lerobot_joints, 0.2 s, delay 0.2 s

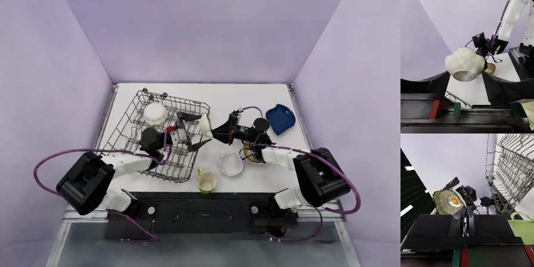R joints 20 86 31 55 -54 101, 258 -37 240, 25 97 2, -18 6 -98, 6. L joints -35 84 31 72 42 10, 258 -8 273, 19 -95 25, -88 -28 -39, 91. Camera -111 12 857, 51 0 -86, 0 -100 0
{"right_j1.pos": 20.1, "right_j2.pos": 86.2, "right_j3.pos": 31.4, "right_j4.pos": 55.5, "right_j5.pos": -54.3, "right_j6.pos": 101.4, "right_grip.pos": 6, "left_j1.pos": -35.1, "left_j2.pos": 83.7, "left_j3.pos": 31.2, "left_j4.pos": 72.1, "left_j5.pos": 41.8, "left_j6.pos": 10.0, "left_grip.pos": 99}

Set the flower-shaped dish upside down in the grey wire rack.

{"right_j1.pos": 20.1, "right_j2.pos": 86.2, "right_j3.pos": 31.4, "right_j4.pos": 55.5, "right_j5.pos": -54.3, "right_j6.pos": 101.4, "right_grip.pos": 0, "left_j1.pos": -35.3, "left_j2.pos": 85.4, "left_j3.pos": 32.5, "left_j4.pos": 71.7, "left_j5.pos": 40.9, "left_j6.pos": 10.4, "left_grip.pos": 92}
